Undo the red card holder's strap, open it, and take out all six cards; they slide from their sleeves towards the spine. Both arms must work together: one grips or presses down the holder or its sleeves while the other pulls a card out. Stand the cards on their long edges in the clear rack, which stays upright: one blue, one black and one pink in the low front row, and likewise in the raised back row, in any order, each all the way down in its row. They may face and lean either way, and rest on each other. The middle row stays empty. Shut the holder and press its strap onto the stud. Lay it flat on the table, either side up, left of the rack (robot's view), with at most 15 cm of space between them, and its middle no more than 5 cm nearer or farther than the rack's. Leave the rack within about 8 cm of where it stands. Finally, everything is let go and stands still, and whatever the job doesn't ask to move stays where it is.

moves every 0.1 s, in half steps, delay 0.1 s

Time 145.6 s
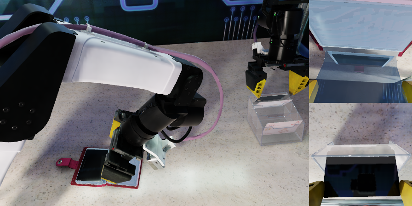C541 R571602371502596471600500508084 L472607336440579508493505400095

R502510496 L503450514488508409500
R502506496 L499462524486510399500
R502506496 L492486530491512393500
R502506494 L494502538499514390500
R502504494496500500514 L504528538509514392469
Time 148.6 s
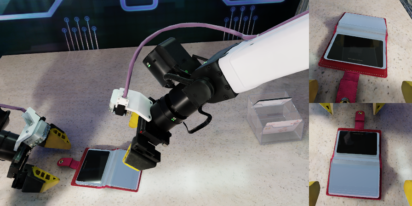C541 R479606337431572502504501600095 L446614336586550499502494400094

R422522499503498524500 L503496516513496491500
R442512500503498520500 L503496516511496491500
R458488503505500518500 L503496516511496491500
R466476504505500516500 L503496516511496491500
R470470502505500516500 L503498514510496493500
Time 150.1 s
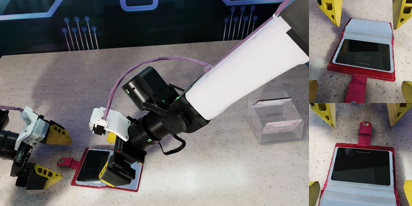C541 R469613336425566502503501600095 L447614338589546503504499400094

R498494498
R498494500
R498496502
R498496502
hold
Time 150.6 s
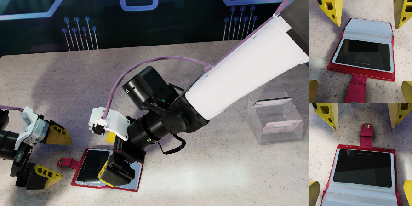C541 R469612336424565501503501600095 L447614338589546503504499400094

hold
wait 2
R498502506502508500500
R491506509502514502500
R487518509502520502500
R487534511504524500500
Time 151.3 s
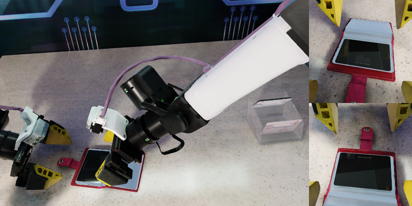C541 R467611336423564502504502600095 L447614338589546503504499400095

R498550508502522496500
R508562504500516492500
R518556503499512490500
R520548503499510490500
R520540501501508490500
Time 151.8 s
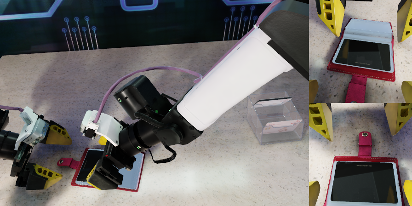C541 R464614336422562507510502599095 L447614338589546503504499400095

R520538501501508490500
R522538499501506490500
R522540501501508490500
R522538501501506490500
R522540501501506490500
R520534499499506490500
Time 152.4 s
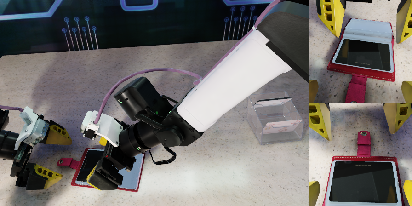C541 R465616336423564508511501599095 L447614338589546503504499400095

R512520501500504494500
R504506502
hold
hold
hold
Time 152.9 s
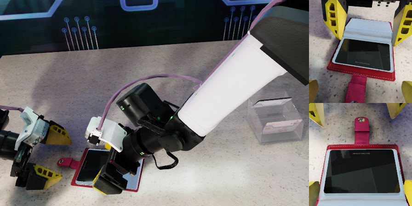C541 R466619336425566510513500599095 L447614338589546503504499400095

hold
R500500498500500500495
R500500498500500500495
R500500500500500500493
R500498500500500500493
R500498502500500500493
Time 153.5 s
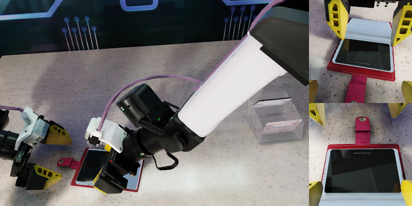C541 R466619336425566510513500599085 L447614338589546503504499400095

R500498500498500500493
R500500500498500500493
R500500500500500500495
R500498500500500500495
R500500500500500500507
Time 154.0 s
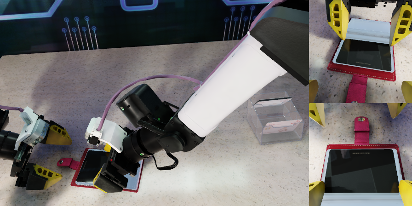C541 R466619336425566510513500599084 L447614338589546503504499400095

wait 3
R498492502500500504500
R496486502502498508500
R500480500501498512500 L502500500
R504474498501498516500 L504500500
R508472495501498514500 L510500501500502500500
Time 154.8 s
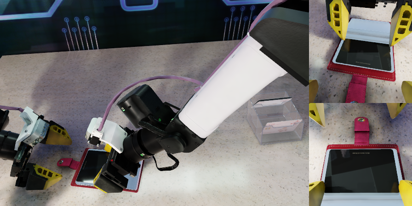C541 R466619336424564510514500599084 L447614338589546503504499400095

R512472495499498510500 L514502501
R512472495500496508500 L518502501500504500500
R510472497500496506500 L522502501
R506472498500496506500 L524502503504506500500
R504472498502496506500 L524504505506506500500
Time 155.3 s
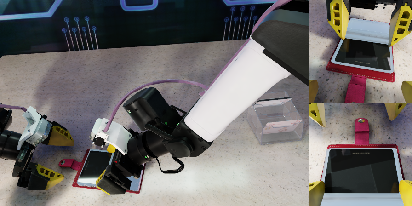C541 R468619335423562510514501599084 L449614338589546500502496400095

R504472498502496506500 L524502505506506500500
R504472498502498506500 L524502505508504500500
R500472500502498506500 L520502507508504500500
R498478500 L516502505508502500500
R498488500 L512500505508502498500
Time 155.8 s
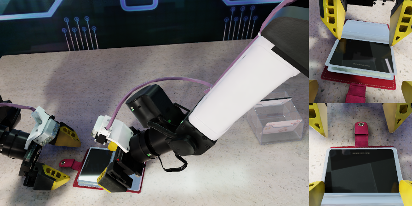C541 R469616335421561510514501599084 L452614337588547498500495400095

L510498505508502498500
L508498504508502498500
L508498504508502498500
L508498504508502498500
L508498504508502498500
L508498504508502498500
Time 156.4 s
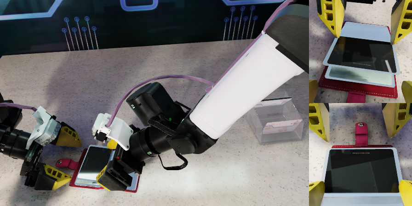C541 R468615335421560510513501599084 L453615337588547497499496400095

L506498502506500498500
L504496502
L502494504
L502492504
L502492504
